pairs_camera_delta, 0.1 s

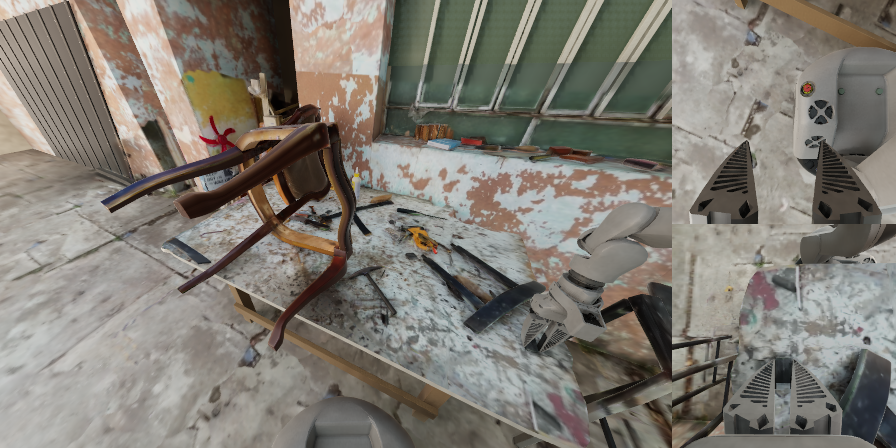R 575 349 599, -5 88 47, -91 -23 34, 28. L -302 760 479, 0 75 66, 100 -1 0, 119. Base. Camera 653, 0 -81 -58

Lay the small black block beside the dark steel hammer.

R: position x=+0 y=+0 z=-1 rotation rx=+0.0 ry=+0.0 rz=-0.1 grip=-28 | L: position x=+0 y=+0 z=+0 rotation rx=+0.0 ry=+0.0 rz=+0.1 | base forward=+0 left=+0 turn_left=+0.0
